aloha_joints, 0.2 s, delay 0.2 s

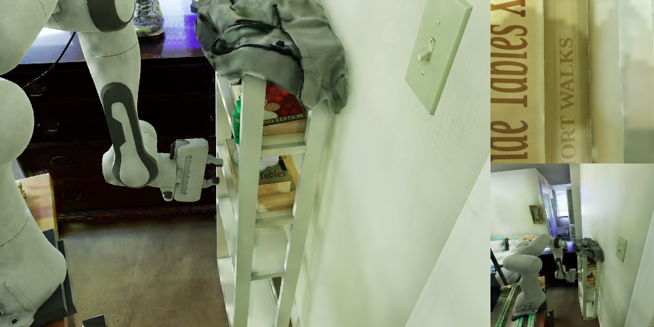R joints 54 73 -2 -105 -112 103 -44, 444 283 -150, 95 -25 -18, -16 9 -98, 53. Camera 174 -517 622, 30 69 -66, 92 -40 0
[0.936, 1.283, -0.031, -1.829, -1.951, 1.792, -0.760, 0.68]

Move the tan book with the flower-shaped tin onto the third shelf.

[1.069, 1.258, -0.228, -2.222, -2.406, 1.632, -0.359, 0.68]
